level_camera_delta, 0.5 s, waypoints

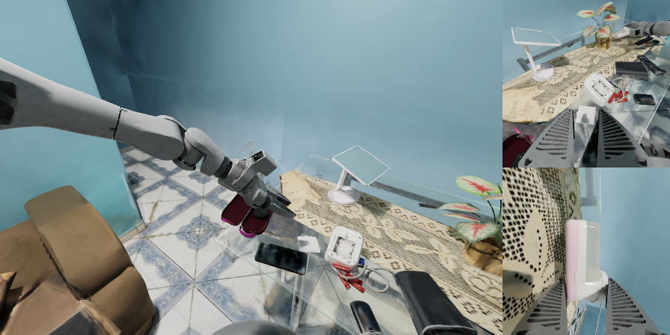R 926 539 250, 85 31 43, 25 -95 20, 72. L 117 415 472, 75 65 13, 13 6 -99, 44. Base. Camera 604, 0 50 87, 100 -1 0

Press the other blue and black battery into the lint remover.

R502514503500500500467 L500500500500500500502 B500500500
